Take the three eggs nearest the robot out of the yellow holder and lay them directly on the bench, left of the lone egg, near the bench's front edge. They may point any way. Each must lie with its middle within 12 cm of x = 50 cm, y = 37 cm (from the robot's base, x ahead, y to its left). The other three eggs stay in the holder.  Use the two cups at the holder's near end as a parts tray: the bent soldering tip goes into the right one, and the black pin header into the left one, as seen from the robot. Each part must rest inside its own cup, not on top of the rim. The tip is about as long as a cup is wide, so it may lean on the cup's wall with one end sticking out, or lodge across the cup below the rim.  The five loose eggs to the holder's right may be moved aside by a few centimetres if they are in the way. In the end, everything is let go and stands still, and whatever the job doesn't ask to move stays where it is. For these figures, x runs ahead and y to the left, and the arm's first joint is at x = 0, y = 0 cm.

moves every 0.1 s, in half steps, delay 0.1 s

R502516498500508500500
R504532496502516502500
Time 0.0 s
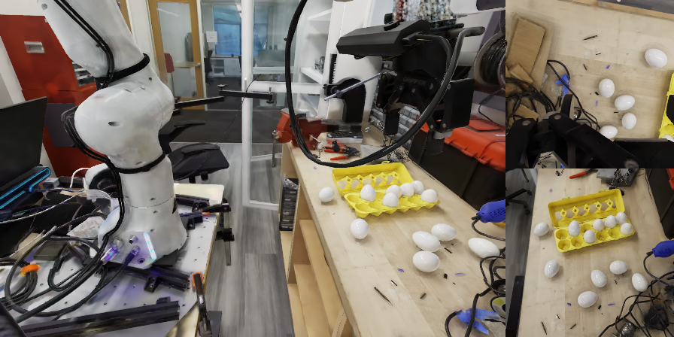C528 R565537337516599498485504599088e440449360

R507560490504532502494
R513580487504544502494
R515596483504552504492
R517602483504554504500
R517574487502540502500
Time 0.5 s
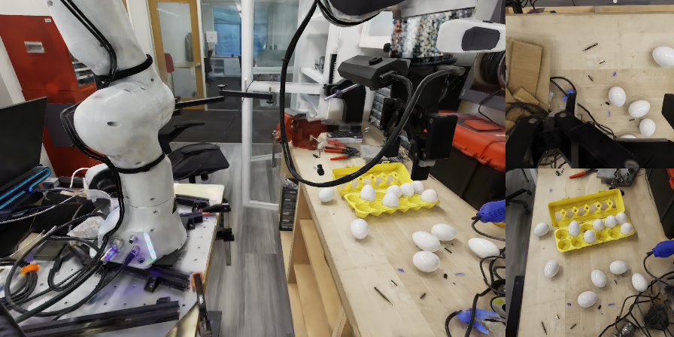C528 R565550335512599497508502600078e445449360

R517572487502540502500
R517572487504544502500
R513554489502536500500
R515566489504540500493
R515574489504544500493
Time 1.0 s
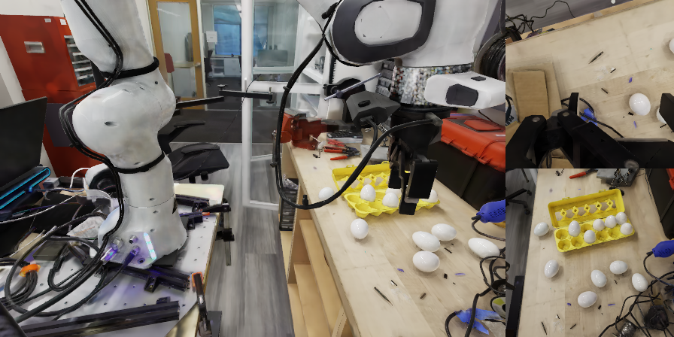C528 R567564333508600496533501594073e455450360

R513558491504536500495
R515568489504540502500
R517576489504544502500
R517558491504536500500
R519568489504540500492
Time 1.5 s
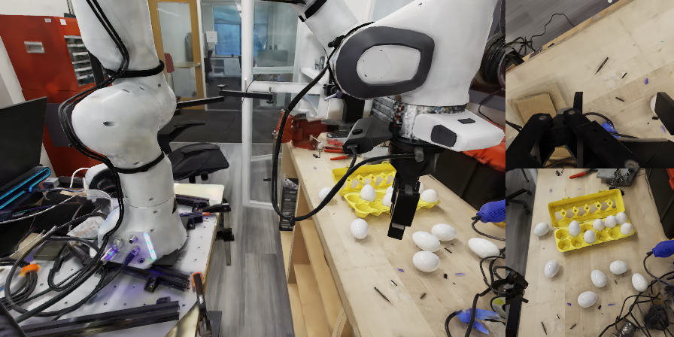C528 R567577331505600496554500584070e464452359

R521576487504544500492
R521558489504536500495
R523566487504538502500
R525574486504540502500
R525564486504536500500
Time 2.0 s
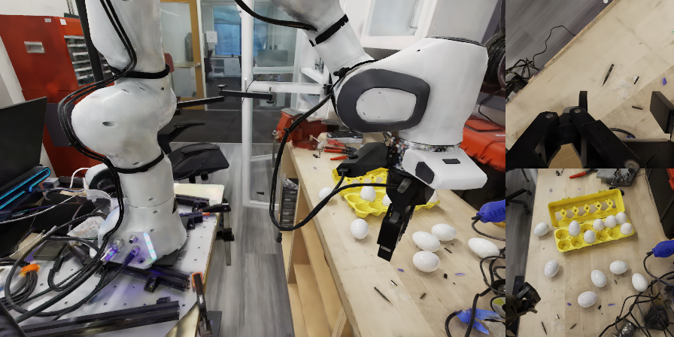C528 R568588330503600498570500571063e473455359

R525576486504542502493
R523580485504544502493
R523562487502538502500
R521560487502532500500
R521554489502528500500
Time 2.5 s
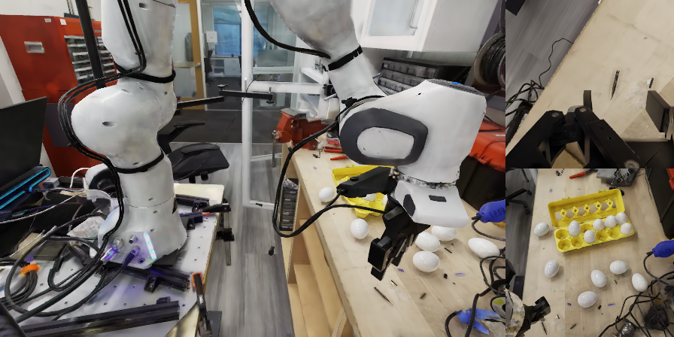C528 R569601329500600499584501555056e483460358

R519548491502524500500
R517538491500520500500
R516532493500514498500
R516528493500508498500
R516524495500506498500
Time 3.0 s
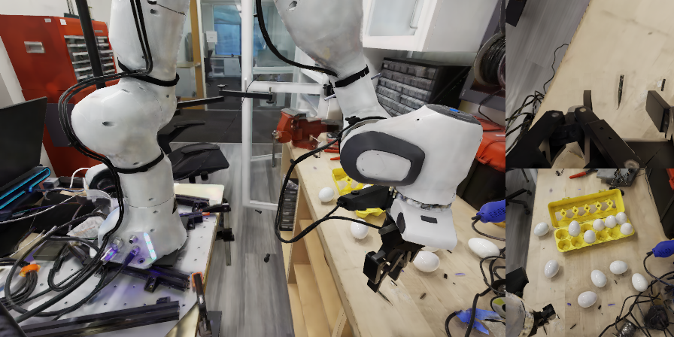C528 R569609328499600500589501546056e489464357

R516522497
R516522497
R514522499
R514520499
R514514499
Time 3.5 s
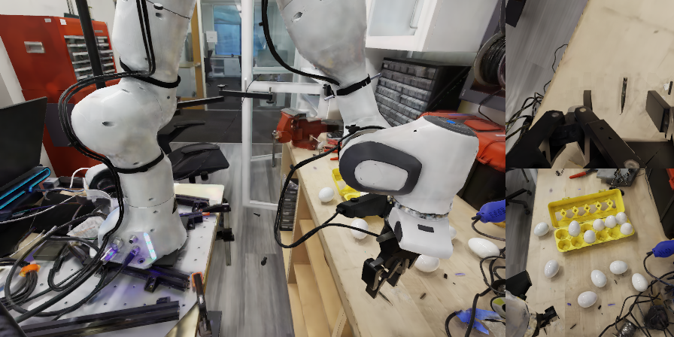C528 R569612328498600500589502546056e491465357

R516508499
R516504499
R516502499
R514502501
R514502501
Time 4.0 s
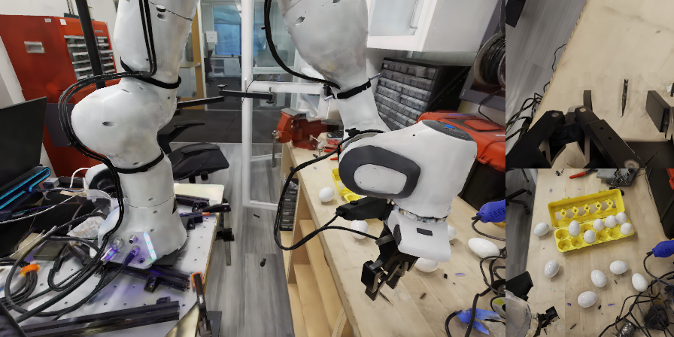C528 R570613328499600500589501545056e493466357

R512502499
R508502499
R504502498
hold
hold
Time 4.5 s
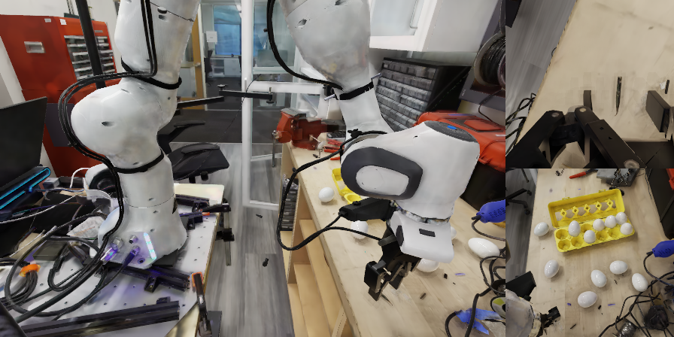C528 R571614328500600500590500545056e493467357

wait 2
R498496502500500500492
R496494502500498500492
R496500502500498500495
R494506502
R494510502
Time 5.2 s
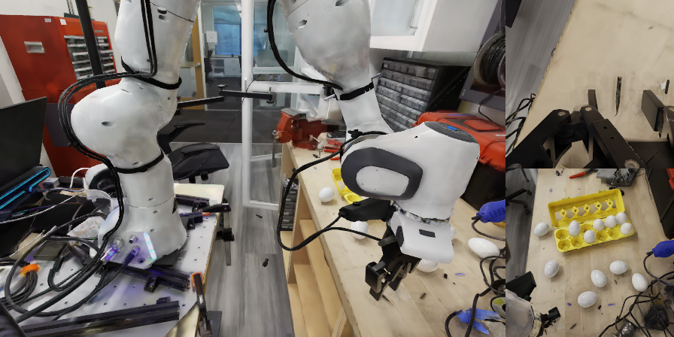C528 R572614328500600500589500545048e494467357

R494514502
R494514502
R494514500
R494512500
R494510500
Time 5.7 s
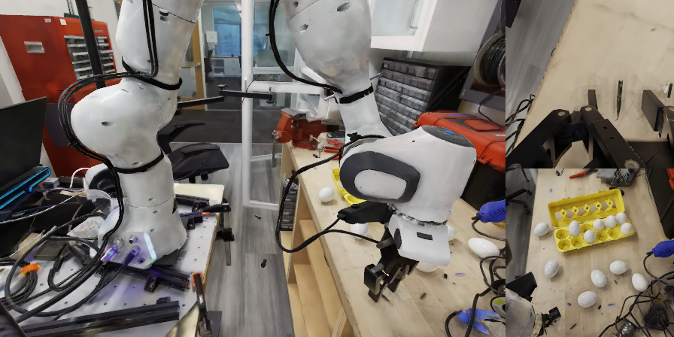C528 R571616328500600500590500544048e494468357

R494508500
R496504500
R496502500
R496502500
hold
R496502500
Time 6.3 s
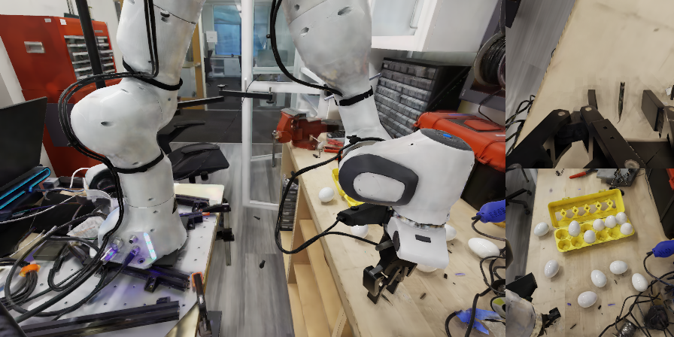C528 R571617328500600500590500545048e495468357

R496500500
hold
hold
hold
hold
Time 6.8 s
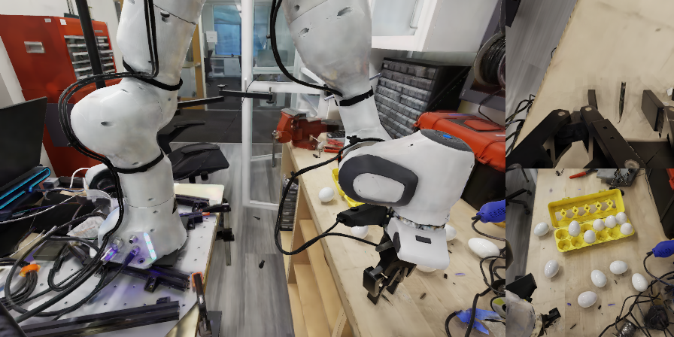C528 R571617328500600500589500545048e495468357

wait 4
R500498502500502500460
R500498502500502500460
R498498502500500500460
R496500500500500500466
R494502500500500502475
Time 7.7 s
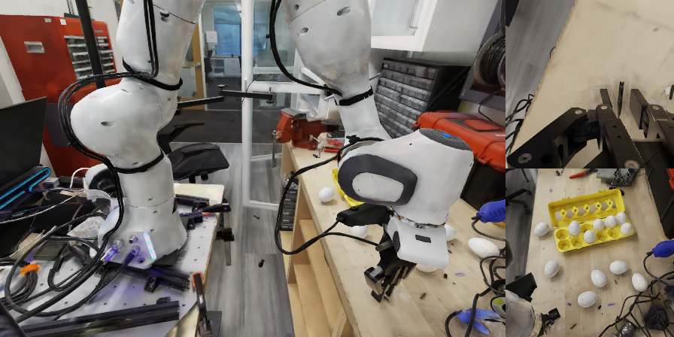C528 R571617328501600500589500545016e495468357

R492498499500500502485
R492496499500500502494
R494496500
R494496500
R494496500
R494496500
R494496500
R494496500
R494496500
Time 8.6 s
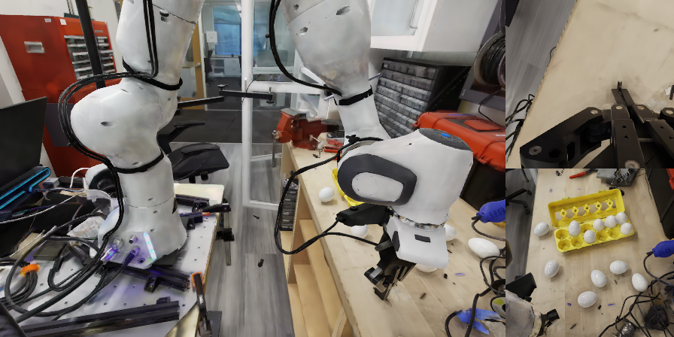C528 R571617328500600500589500545003e494468357

R492484499
R492470499
R488436503
R486404505502500502497
R490378525512502507497
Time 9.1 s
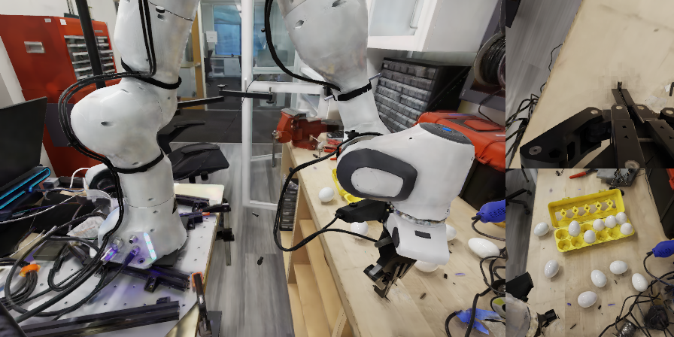C528 R570611328500600501589500545003e490465357

R495362546519504509497
R506394569521506511497
R520432586521506509497
R530470598519506509497
R527496576514506507497
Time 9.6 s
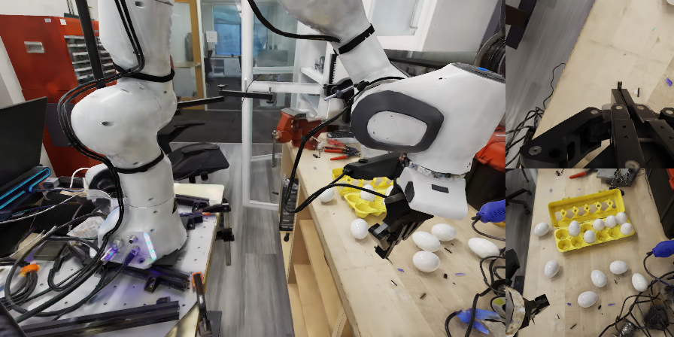C528 R569592339495599513590499544003e480458359

R531506576511506509497
R535508578513508509497
R540508589515508509497
R540508569512506507497
R539508573511506509497
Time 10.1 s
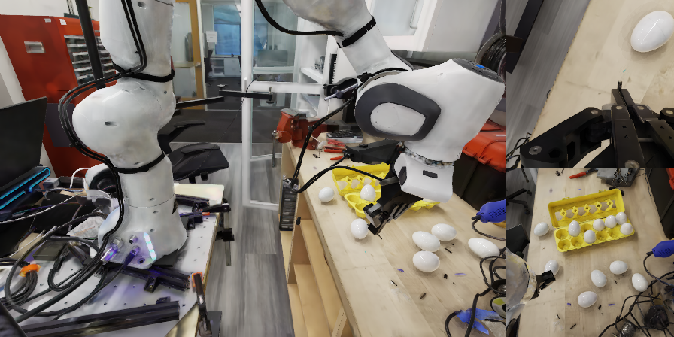C528 R572592354492598521591498542003e481459361

R541508579511508509497
R544508591515508511497
R539508573511506509497
R541510575511506509497
R541510579513508509497
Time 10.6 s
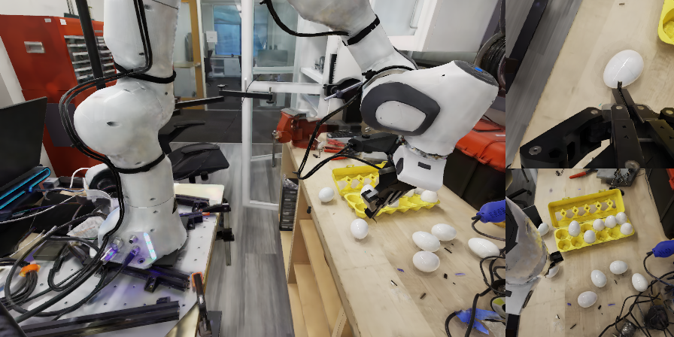C528 R575592367489596528591498541003e485461363

R544510591515508509497
R539510573511506509497
R539510577511506509497
R541510583513506511497
R542510593515508511497
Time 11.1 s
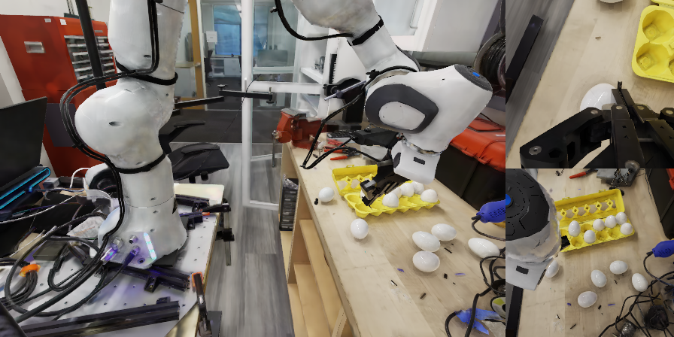C528 R578592381487593535592498539003e488463364

R539510575513506509497
R538524565511506509497
R537534555509506509497
R535540548507506509497
R533540546508506507497
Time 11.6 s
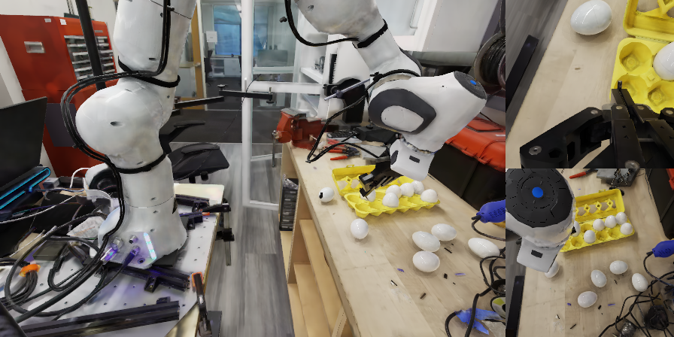C528 R581594392484590541593499538003e493466366

R530532536506506506497
R528530526504506504497
R527528518502506504497
R527530516
R525530514
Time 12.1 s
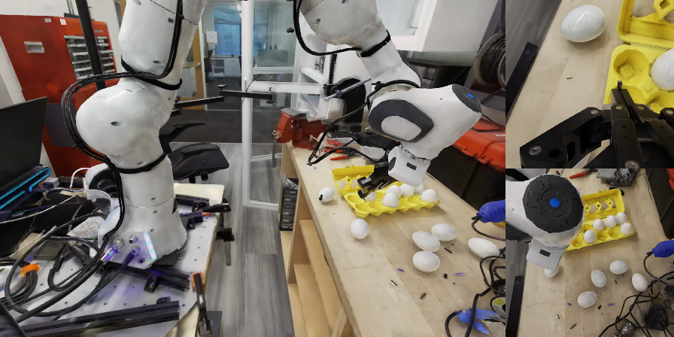C528 R582598395483589543593500537003e496469366

R527532514
R527532514
R527530514
R527526514
R527520514
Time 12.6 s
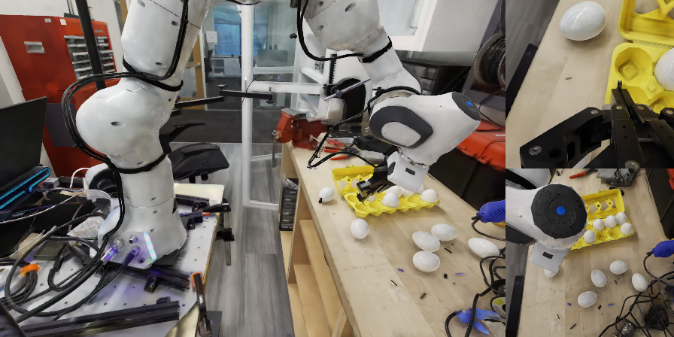C528 R582601395481588543593501537003e498471366

R527518512
R527516512
R527514512
R527516512
R523514510
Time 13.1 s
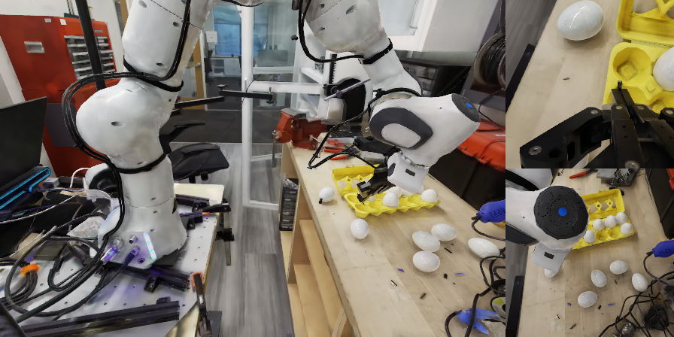C528 R584602396482588544593501536003e499472367

R516512507
R510506503
R504502500
hold
R498496498
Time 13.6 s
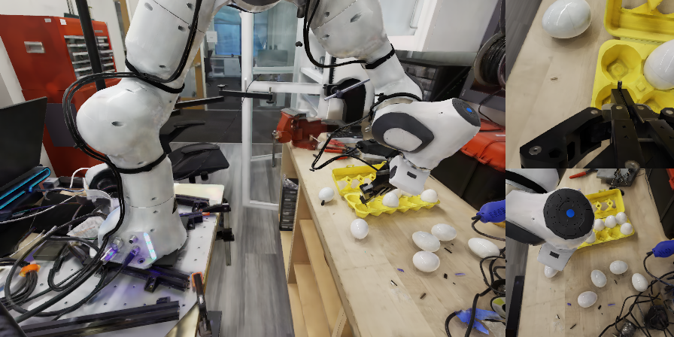C528 R586604397483588544594501535003e501474367

R496496498
R496496498
R496496498
R496496498
R496496498
R496496498
R496496498
R496496498
R496496498
R494496498
R494498498
R494500498
R494500498
R494500500
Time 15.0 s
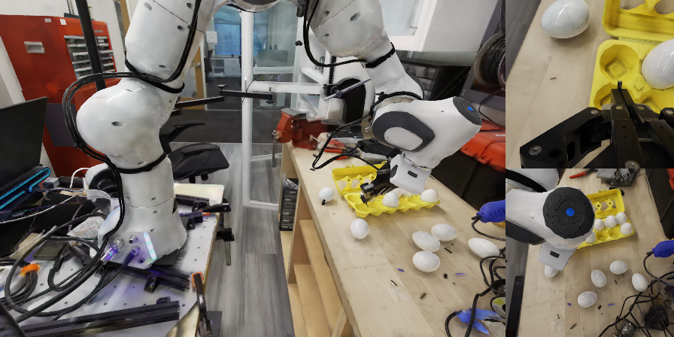C528 R586603397483588544594501535003e501473367

R496500500
hold
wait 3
R500510504
R502520506
R502526506
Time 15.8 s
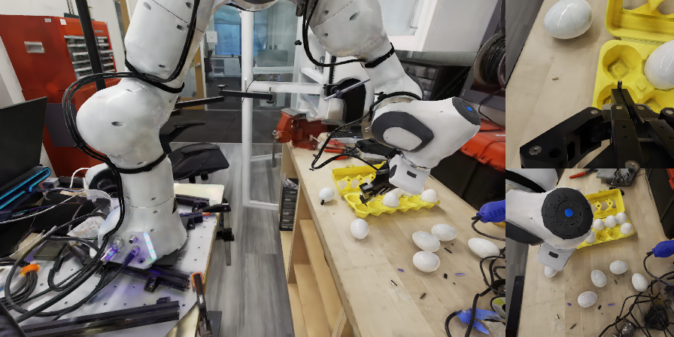C528 R585604397483588544594501535003e501473367

R504532506
R506536506
R510538507
R510534507
R512530507
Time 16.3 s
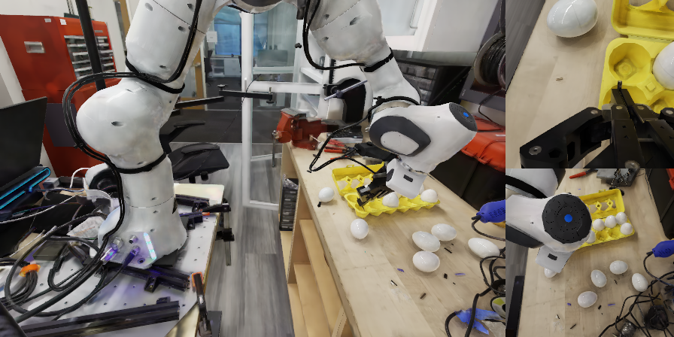C528 R584607396482588544594502535003e502474367

R512524507502498494514
R512518507502498494507
R512516507500498496505
R512516507
R512516507
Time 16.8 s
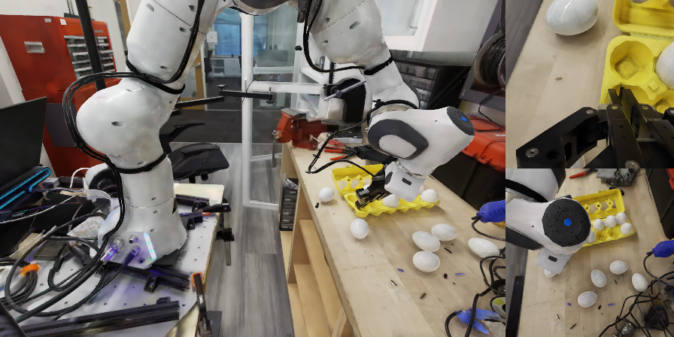C528 R584608397482588544594502535010e502475367

R512514507
R510512505
R510506503
R508502501
R508498501
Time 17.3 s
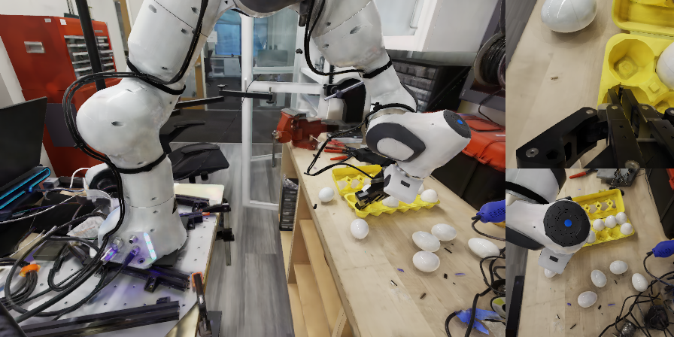C528 R585610397483588543593501535010e503476367

R504498500
R498484500
R492470499
R494436494492500497500
R499402488484500495500
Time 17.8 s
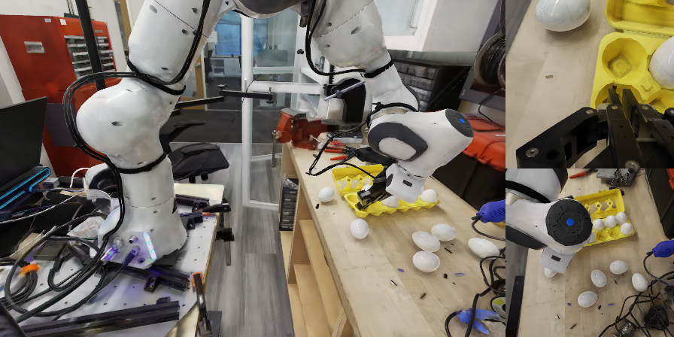C528 R587607397485589543593499536010e502475368

R516406469478500495505
R529422452474502496505
R540446437474502498500
R549474427474502500505
R555490423474502500505
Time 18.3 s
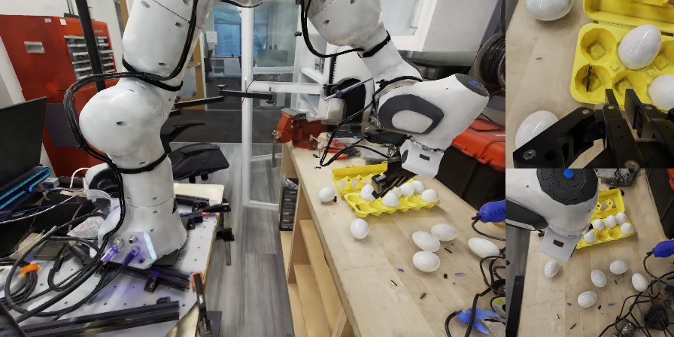C528 R597595390492595531593496536018e500472369

R563500426476502500500
R546504447482502503500
R550506447482502503500
R554504443480502503500
R564502434476502502500
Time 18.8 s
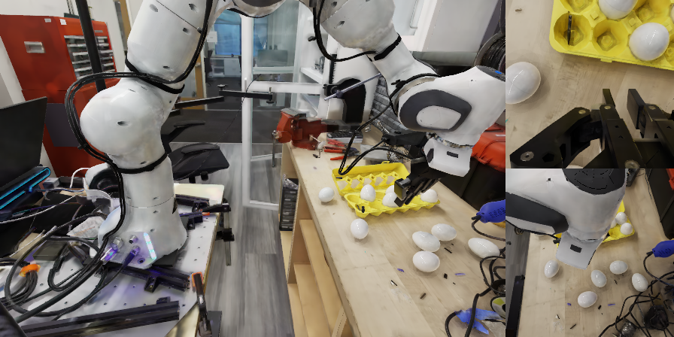C528 R607595381495597523593496536020e503476369

R548500447480504503500
R552502445480504503508
R556502440480504501508
R565500432476504500506
R550500443480502503500
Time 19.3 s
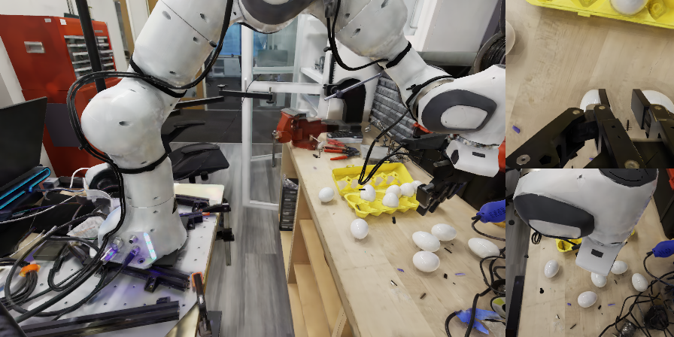C528 R618595372499599513593496535028e508482369

R548510447480502503500
R543518451482504503500
R541522451482504503500
R537522454482504503500
R529516462486504503500
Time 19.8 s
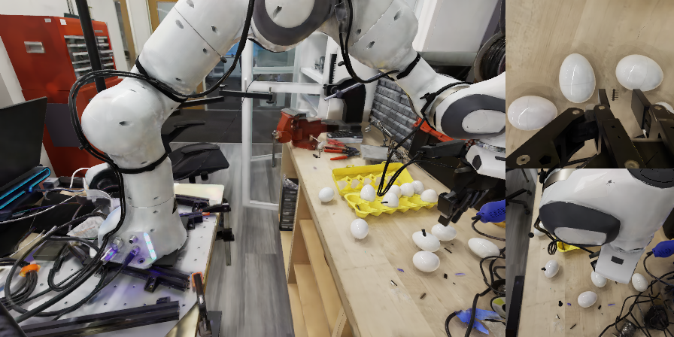C528 R627598365501600505593497536028e513490369

R518516471488504503500
R508516476490504505500
R501516478492504505500
R499516480494504506500
R497516480494504506500
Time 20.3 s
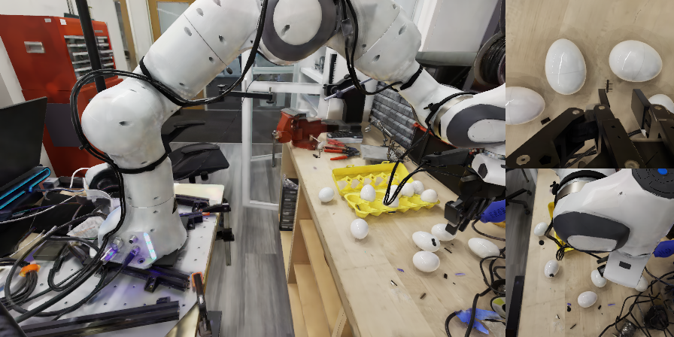C528 R630602363502600503593497536028e516495369

R497514480494504506500
R497512480494504504500
R497506480494504504500
R497502482494504504500
R499498482494504504500
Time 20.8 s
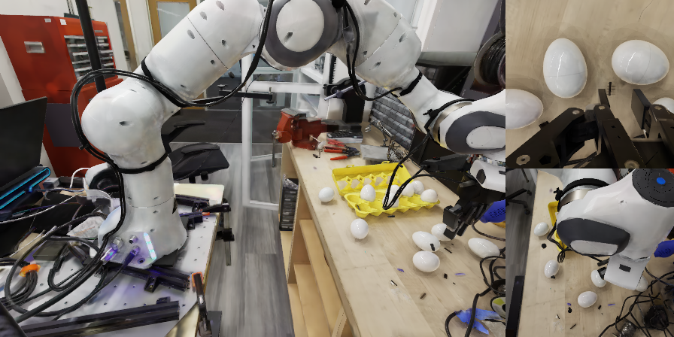C528 R630605363501600502593498536028e517497369

R499496482494504504500
R497496482494504504500
R495496482494504504500
R493496484496504504500
R495498490
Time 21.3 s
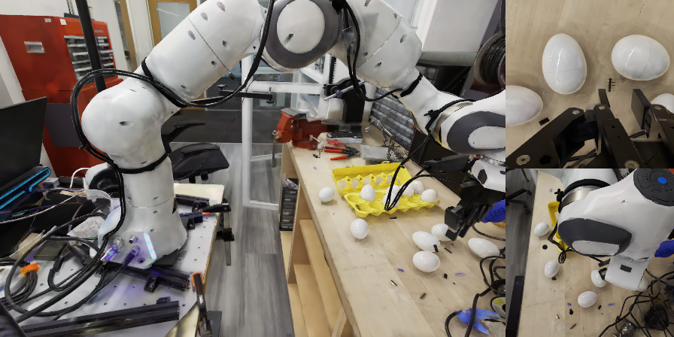C528 R630605361501600500594499535028e517497369

R496498496
hold
hold
hold
hold
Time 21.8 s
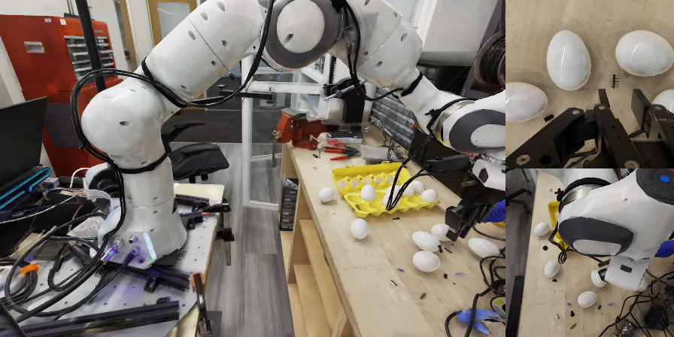C528 R630605360500600500594501534028e518498369

R504510498
R508520497500496500500
R508530497
R506538498
R506540502
R506540504
R507530509
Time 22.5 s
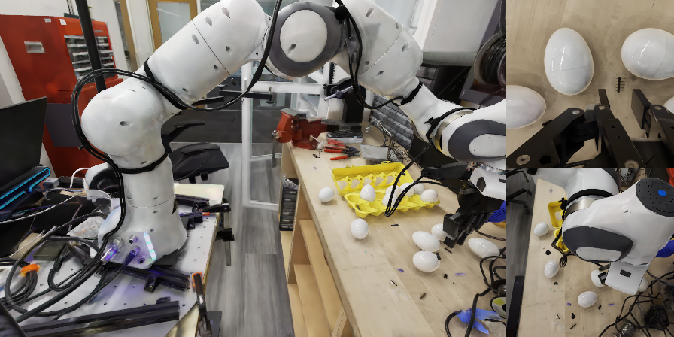C528 R629611359497600499594503534028e519501369

R509522515502498494500
R513516515502498494500
R513514513502498494500
R513512509502498494500
R512514507502498494500
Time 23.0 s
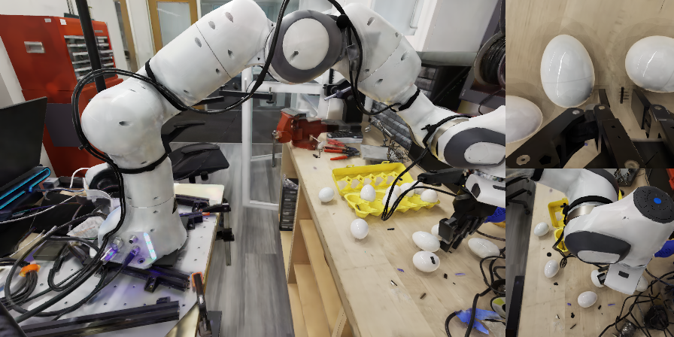C528 R629614361497600499594503535029e520503369

R512514507502498494500
R512514507503498492500
R512512507503498492500
R510512505502498494500
R508512505502498494500
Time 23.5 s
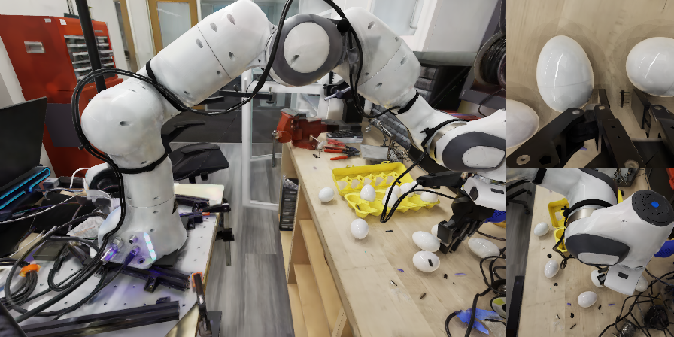C528 R629616361497600499594503535029e520504369

R508512505502498494500
R508510505502498494500
R508510505502498494500
R508510505502498494500
R508510505502498494500
R506510504
R500510504
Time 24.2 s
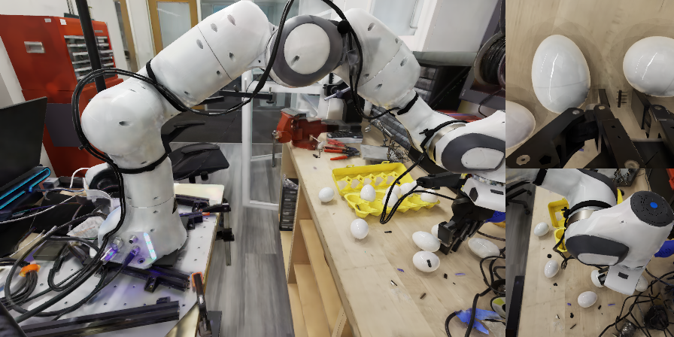C528 R630616361499600499594502535028e520505369

R498510504
R496510504
R496510504
R494510504
R494510504
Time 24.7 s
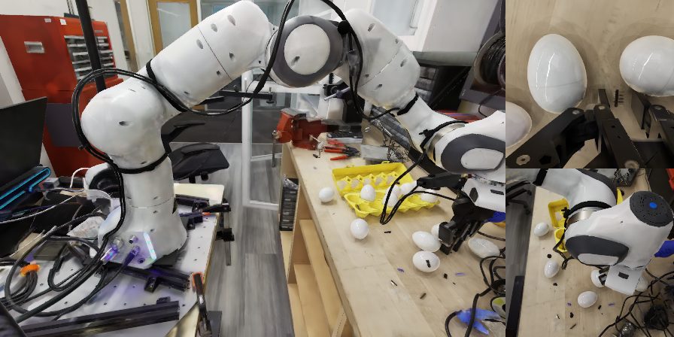C528 R631616361500600499594501535028e520505369

R494510504
R494510504502500500472
R494510504502500500472
R492510501502500500475
R488510499502500502485
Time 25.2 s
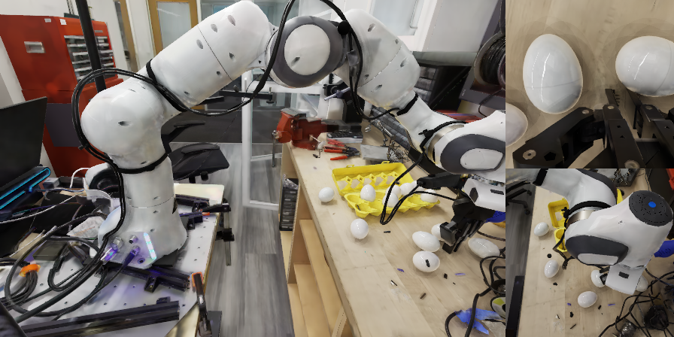C528 R631616361501600499594500535003e520505369

R486504499502500502495
R486504499
R486504499
R486504499
R486504499
R486504499
R486504499
R486504499
R484490499
R482476499
R478440499502498502499
R474402498502496502499
R468374506500480500499
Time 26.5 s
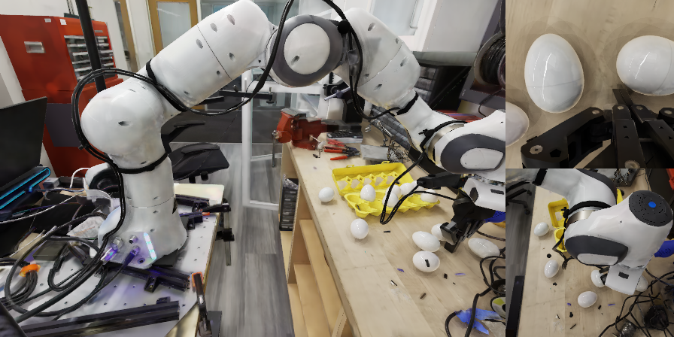C528 R632612361502600500593498536001e518500369

R459358511498464502499
R434378530496454504499
R415404549496448504499
R419438543496462506499
R413462548496464504499
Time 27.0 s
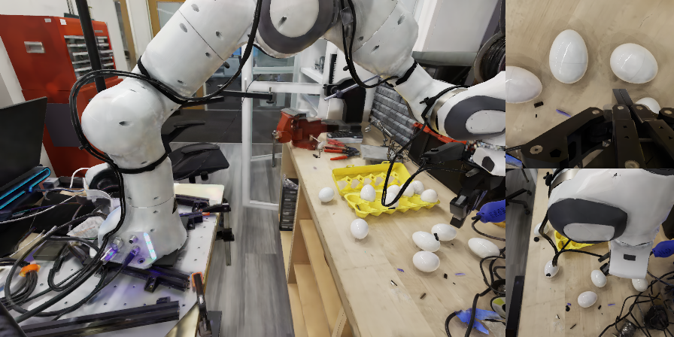C528 R626596367503600499581498558001e512488370

R413476550496464500499
R415482549496464498499
R408482554496462498499
R406478558494460498499
R410474552494464498499
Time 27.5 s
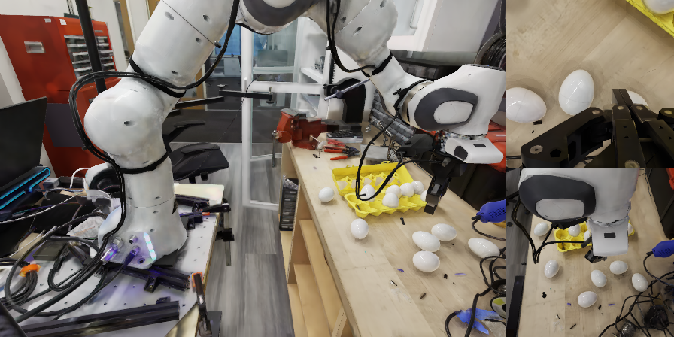C528 R617597377504600499568498574001e506480373

R408474554494462498499
R406474556496462498499
R411476550496464498499
R411476550496462498499
R410476552494460496499
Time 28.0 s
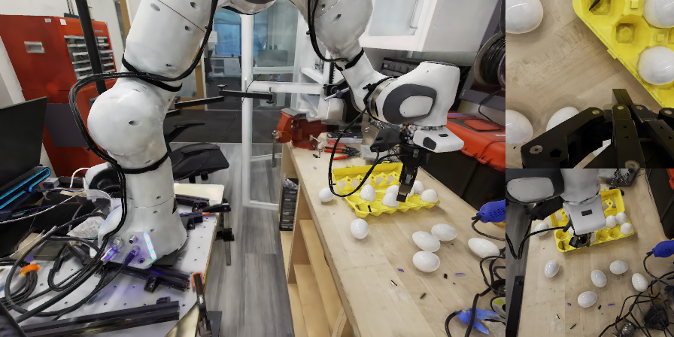C528 R604596389506600499549498587001e498472375

R415476547496464496499
R413478550496462496499
R413478550496460496499
R419478545494464496499
R423494541494466496499
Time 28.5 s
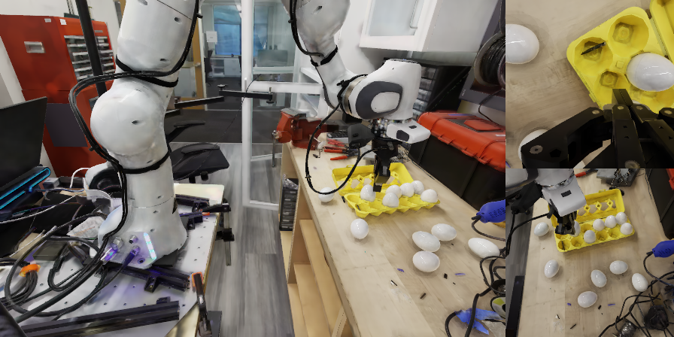C528 R592596401508600499527498596001e492467377

R429510539494466496499
R446508523496474498499
R461522509496484498499
R478526497498492498499
R486532493
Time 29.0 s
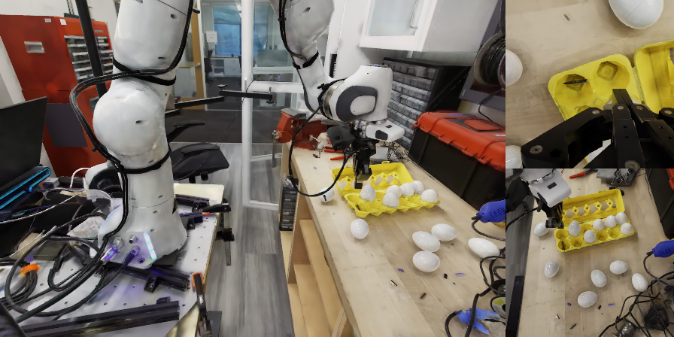C528 R584600408510600500514499599001e489465379

R490534493
R494532494
R498526494
R500520494
R500516494
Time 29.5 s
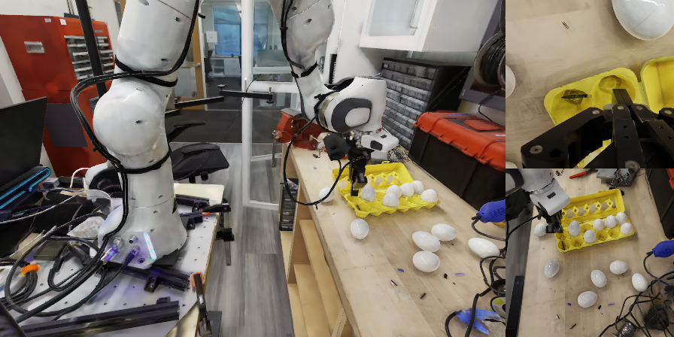C528 R583608408510600500513499599001e492468380

R502512494
R502512494
R502510494
R504506494
R504500494
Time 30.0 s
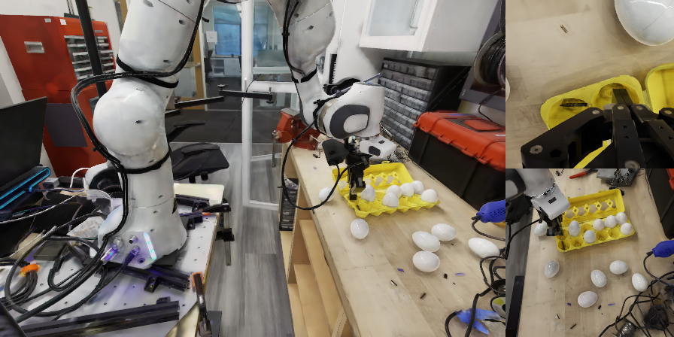C528 R583611408510600500513499599001e494469380

R504496494
R504492494
R504492494
R504492494
R504492494
R504492494
